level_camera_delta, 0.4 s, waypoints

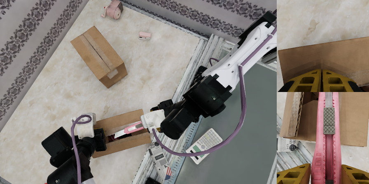R 53 575 13, -47 86 -18, -34 0 94, 34. L -164 591 -28, 9 90 42, 98 -17 13, 0. Camera 767, -2 98 21, 100 2 0

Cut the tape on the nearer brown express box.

R502470478502502500466 L495521500493499500500
